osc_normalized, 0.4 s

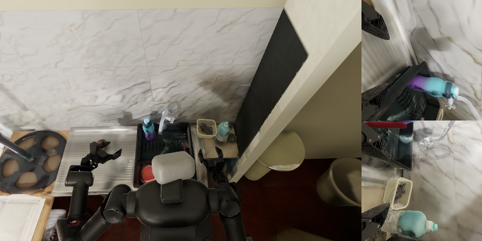R 380 -222 164, 96 15 -24, 15 -99 -3, 92. L 427 370 136, 73 -48 -49, -55 -84 2, 92. Camera -158 -23 1375, 52 -2 -85, -4 -100 1

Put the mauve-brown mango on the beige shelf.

[0.000, 0.000, 0.000, 0.000, 0.000, 0.000, -1.00, 0.111, 0.649, -0.131, 0.264, 0.295, -0.331, -1.00]
